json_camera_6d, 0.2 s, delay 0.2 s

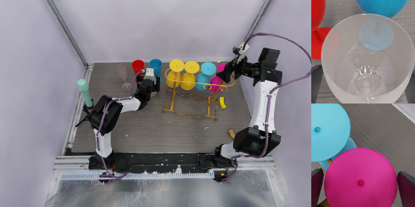R 335 -170 799, -59 -41 70, 72 -66 22, 83. L -38 -138 1053, 11 -69 71, 99 9 -6, 86. Camera 973, -3 -49 -87
{"right": {"position": [0.335, -0.170, 0.799], "rotation": [-0.365, -0.632, -0.683, 0.722, -0.656, 0.221], "gripper": 0.083}, "left": {"position": [-0.038, -0.138, 1.053], "rotation": [0.020, -0.714, -0.700, 0.994, 0.089, -0.063], "gripper": 0.086}}

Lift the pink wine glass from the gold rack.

{"right": {"position": [0.335, -0.170, 0.800], "rotation": [-0.365, -0.632, -0.684, 0.722, -0.656, 0.220], "gripper": 0.062}, "left": {"position": [-0.038, -0.138, 1.053], "rotation": [0.019, -0.713, -0.701, 0.994, 0.087, -0.062], "gripper": 0.087}}
